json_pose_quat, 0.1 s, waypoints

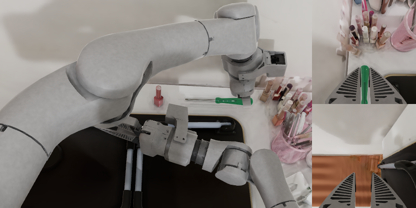R 417 187 115, 26 96 -1, 0 -1 -100, 44. L 546 -195 39, 9 -27 -96, -100 -2 -9, 23. Camera 38 26 856, 50 3 -86, 6 -100 0
{"right": {"position": [0.417, 0.187, 0.115], "rotation": [0.698, -0.703, 0.094, -0.095], "gripper": 0.044}, "left": {"position": [0.546, -0.195, 0.039], "rotation": [0.064, 0.700, -0.699, 0.130], "gripper": 0.023}}

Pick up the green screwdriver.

{"right": {"position": [0.417, 0.187, 0.122], "rotation": [0.700, -0.701, 0.095, -0.094]}, "left": {"position": [0.548, -0.193, 0.056], "rotation": [0.064, 0.699, -0.699, 0.134], "gripper": 0.000}}
